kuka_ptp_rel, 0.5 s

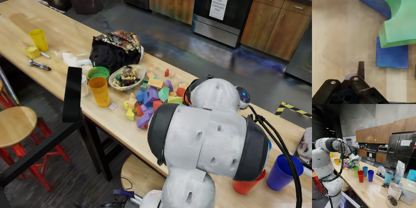R joints 2 -6 2 -146 42 143 73, 465 98 23, 11 41 -90, 98 -22 2, 62. Camera -196 -18 871, 61 31 -73, 44 -90 -1

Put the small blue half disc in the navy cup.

PTP_REL {A1 0.13, A2 0.25, A3 0.19, A4 0.07, A5 0.22, A6 0.28, A7 0.05}
GRIP(62.1)
